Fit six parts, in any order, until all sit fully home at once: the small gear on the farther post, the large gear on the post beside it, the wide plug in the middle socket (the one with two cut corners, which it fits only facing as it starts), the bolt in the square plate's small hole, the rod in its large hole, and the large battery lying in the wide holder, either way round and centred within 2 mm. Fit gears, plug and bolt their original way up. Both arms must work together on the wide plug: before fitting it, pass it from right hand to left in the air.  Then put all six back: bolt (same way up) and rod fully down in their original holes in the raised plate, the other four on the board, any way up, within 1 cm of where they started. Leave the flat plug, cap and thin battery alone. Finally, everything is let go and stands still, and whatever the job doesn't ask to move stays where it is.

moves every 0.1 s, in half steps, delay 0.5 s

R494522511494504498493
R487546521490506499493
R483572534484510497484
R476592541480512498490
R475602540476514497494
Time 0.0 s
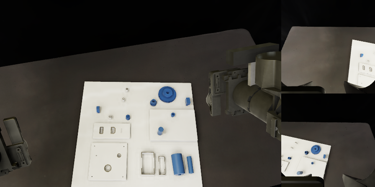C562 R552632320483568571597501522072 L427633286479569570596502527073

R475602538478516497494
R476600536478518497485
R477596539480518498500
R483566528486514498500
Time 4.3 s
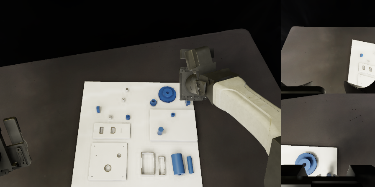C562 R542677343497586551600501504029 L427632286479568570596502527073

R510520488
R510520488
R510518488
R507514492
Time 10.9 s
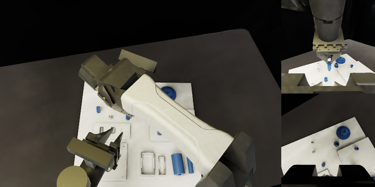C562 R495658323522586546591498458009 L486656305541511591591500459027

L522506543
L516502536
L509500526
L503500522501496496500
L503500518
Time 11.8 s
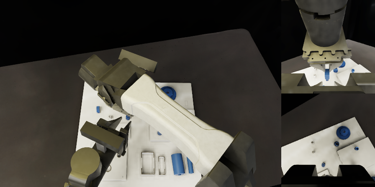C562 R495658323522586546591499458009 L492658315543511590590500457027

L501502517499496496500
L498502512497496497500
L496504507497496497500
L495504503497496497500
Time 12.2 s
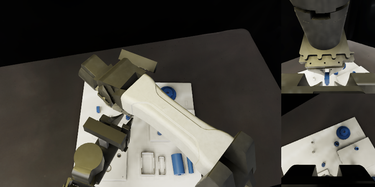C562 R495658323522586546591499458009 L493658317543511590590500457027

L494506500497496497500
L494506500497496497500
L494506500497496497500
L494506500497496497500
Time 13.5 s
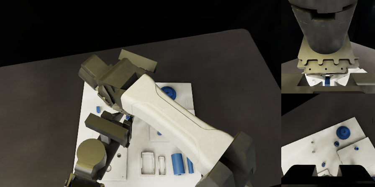C562 R495658323522586546591499458009 L494658319542510590591498458027

L499502497500500500487
L503502497500502500491
L503502497498502499491
L503502497498502499491
hold
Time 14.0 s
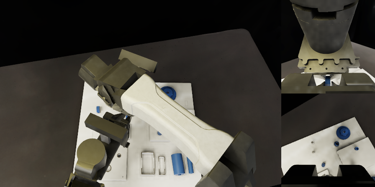C562 R496658323522586546591498459009 L493658319541510591591498459010

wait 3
R498498499502500501518
R498498499502500501518
R500496500502500501516
R503494499
R508482507 L497502491
R512470514 L493502483
R523462528 L487500469
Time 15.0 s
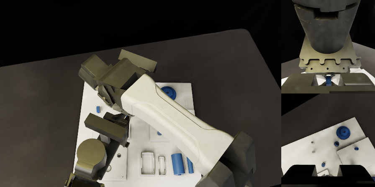C562 R495658323522586546591499459029 L493658319541510591591498459010

R535460536495500494500 L484496457
R562486516493484489500 L475488467501488503491
R580516488490470484500 L470484482499472502491
R582532465490456484500 L460494494496460505491
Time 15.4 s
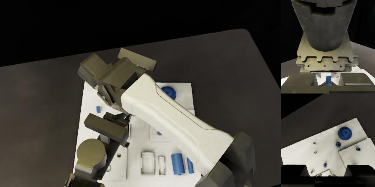C562 R494656324520585548591502459025 L493659319540511591591498460010

R557502478503448499500 L451510495489450507491
R539478498513444511500 L444526493485446508491
R536474505517444514500 L437536493482444509491
R541482505515444511500 L442546496486452506491
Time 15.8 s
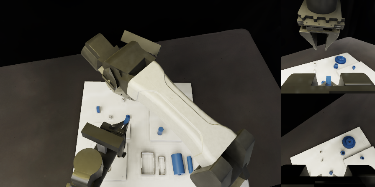C562 R500655330521585548592499461025 L490662313538514591592497462010

R542494501514442509500 L454556500490460505491
R544500495513442506500 L468558502492472506491
R544502493511442506500 L480550502496482505491
R544502493513440506500 L488516505504490501491
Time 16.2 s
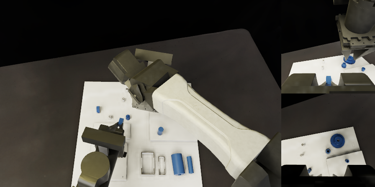C562 R512659326510586550599497486025 L484665312516521597599498484010

R544504493513440506500 L494492506509492499491
R536516493511446504500 L496486507509494497491
R525520495510452503500 L496488505509494499491
R514524496510460503500 L497490503506496500491
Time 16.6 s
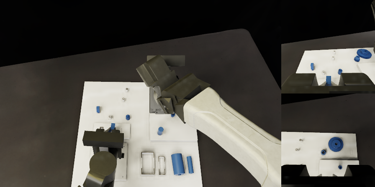C562 R521662325496585553600499510025 L480675312503529596600502496010

R510518495508468502500 L495494503506496500491
R508512496508476502500 L497496501
R503506499508484502500
R501508496505488504500
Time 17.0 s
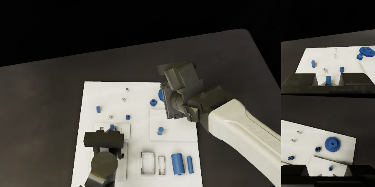C562 R528667325483583553595500531025 L480675312503527596600501497010

R502512492504492501500
R505518491500492500500
R507522490498494499500
R508524488
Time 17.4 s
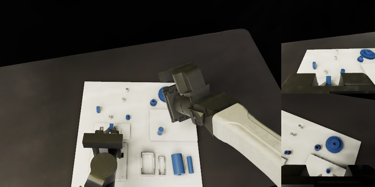C562 R528670326478582553592500540025 L479674312501525597600500499010

R511524485
R510524482494496498500
R510524480495496496500
R510522480495496496500
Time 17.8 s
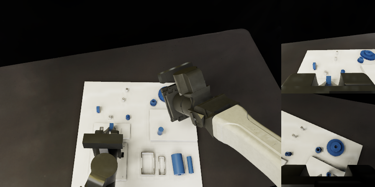C562 R527671328475580554591500542025 L479674313501524597600500499010

R510522480493496496500
R510516482494498498500
R507508490
R504504493
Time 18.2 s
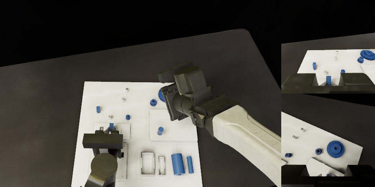C562 R527671328474579555591500542025 L479674313501524597600500499010

hold
R498496499
R500496500
R500496500
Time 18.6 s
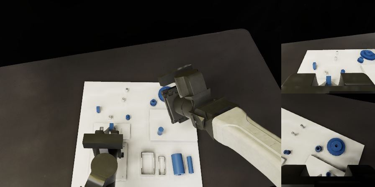C562 R529674326474581553590500544025 L479674313501524597600500499010

R500496500
R500496500
R500496500
R500496500
R500496500
R500496500
R500496500
R500496500
R500496500
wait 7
L500508500
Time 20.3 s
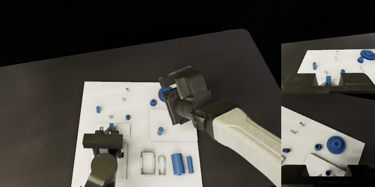C562 R529674326474581553590500544025 L479674313501524597600500499010

L500514500
L500514500
L501506503
L502496507507500498491
L502496507507500498491
L503498505505500497491
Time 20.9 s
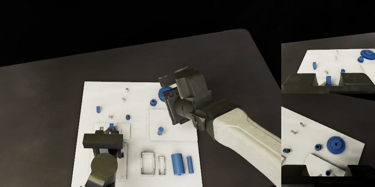C562 R529674326474581553590500544025 L479675312501526597600501499010

hold
hold
hold
hold
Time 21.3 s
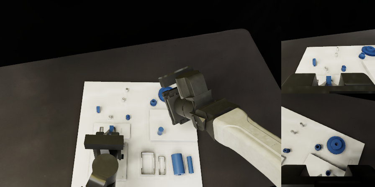C562 R529674326474581553590500544025 L479677312501526597600501499010

hold
L500500500
hold
L500502500
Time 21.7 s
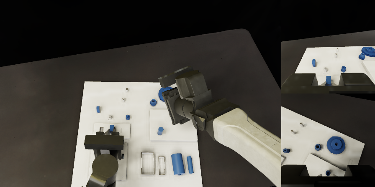C562 R529674326474581553590500544025 L479677312501525597600501499010

L501504503
L501504503
L501506503503498499491
L501506503
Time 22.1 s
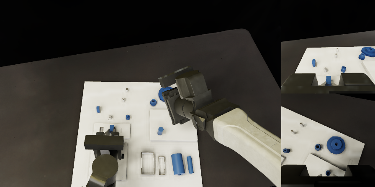C562 R529674326474581553590500544025 L479678312501524597600501499010

L501508503509498499491
L499506502513498500491
L498506499511498499491
L498498499508498501491
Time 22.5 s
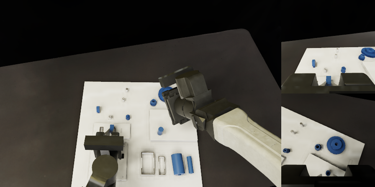C562 R529674326474581553590500544025 L480678313501523597600500499010

L498492499
L498492499
L498494499
L498494499
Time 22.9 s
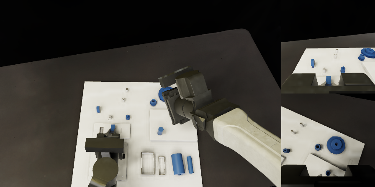C562 R529674326474581553590500544025 L480680313501519598600499499010

L498494499
L498496499
L498496499
hold
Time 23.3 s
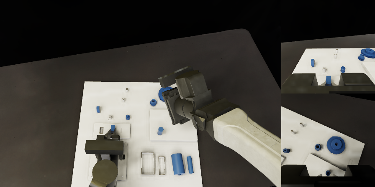C562 R529674326474581553590500544025 L480680313502518598600499499010

hold
hold
L498500499502500501491
L498500499506500502491
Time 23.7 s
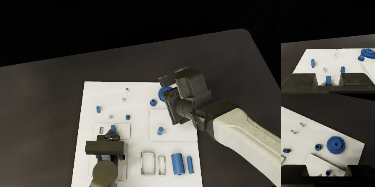C562 R529674326474581553590500544025 L480679313501517599600500499010

L498504499508500501491
L500506500508500501491
L500506500
hold
hold
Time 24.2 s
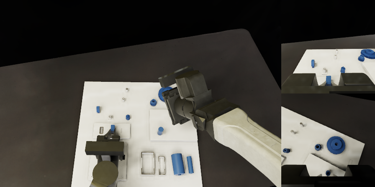C562 R529674326474581553590500544025 L480679313501515599600500499010

hold
hold
hold
hold
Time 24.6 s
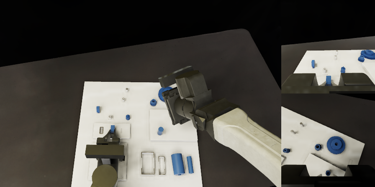C562 R529674326474581553590500544025 L480679313501512599600500499010

hold
hold
R499508504 L500504500
R499518508 L500506500
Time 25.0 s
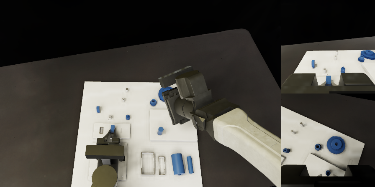C562 R529674326474581553590500544025 L480679313501512599600500499010

R499524510 L500504500500500500517
R498532514 L500502500500500500517
R498534514499502502500 L500498500500500500516
R498536512 L499494502
R499532510 L499470489
R499526510 L499446477
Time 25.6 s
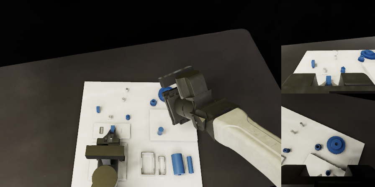C562 R529674326474581553590500544025 L480680313501512599600500499010

R497524510 L500426468
R497524510 L500414473
R497524510 L499430477
R497524510 L493460475495498503500
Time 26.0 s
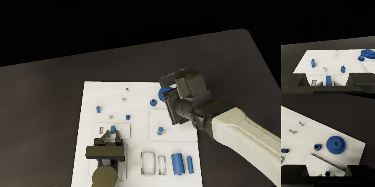C562 R529675326475581553590500543025 L480680311501513599600501499026

R498522506 L492488481491498503500
R498512506 L491492482491498503500
R496502505 L492488485492498504500
R496498505 L495480484
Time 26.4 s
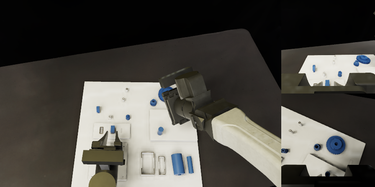C562 R529676327474581553590500543025 L481667308502508600600498498026

L496474486
L494478486
L494480486
L494482486
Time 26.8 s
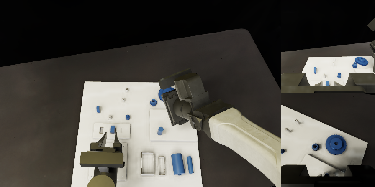C562 R529679327475581553590500543025 L480666306502511599600500498026

L494484487
L494488492
L494492492
L494494494
